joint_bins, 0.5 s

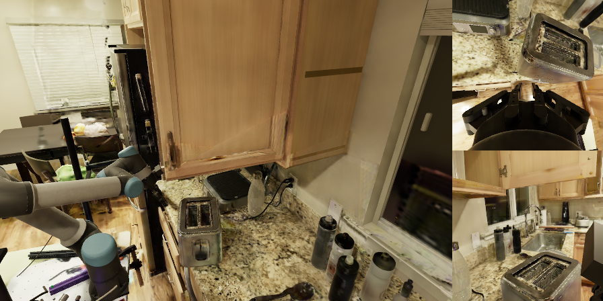R joints -157 -120 138 -125 -114 23, 282 160 200, 41 -26 -88, -10 -97 24, 24. Camera 127 -846 919, 39 82 -42, 90 -43 0

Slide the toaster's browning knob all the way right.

129 184 152 78 88 150 73
